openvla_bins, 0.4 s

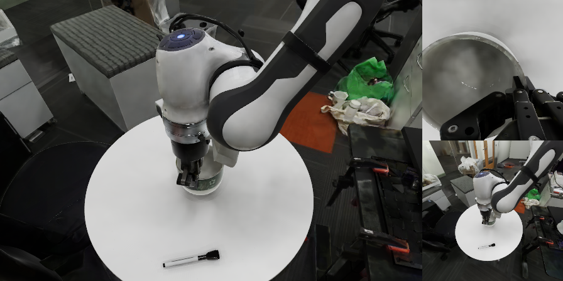R -40 97 628, 1 71 71, -24 69 -69, 6. Camera 610, -2 -69 -72

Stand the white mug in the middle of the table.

128 131 131 128 128 129 0
